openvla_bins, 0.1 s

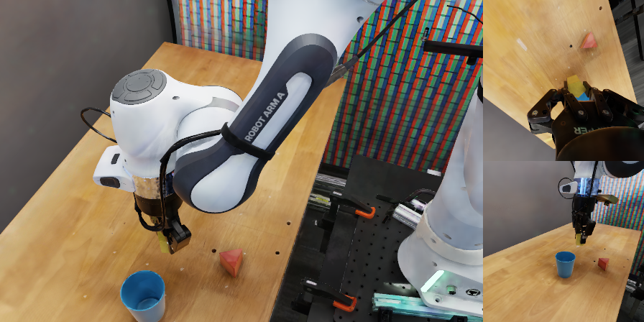R -131 139 814, -1 67 74, 60 60 -53, 39. Camera 822, 0 -68 -73

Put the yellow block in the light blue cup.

124 139 120 127 118 117 1
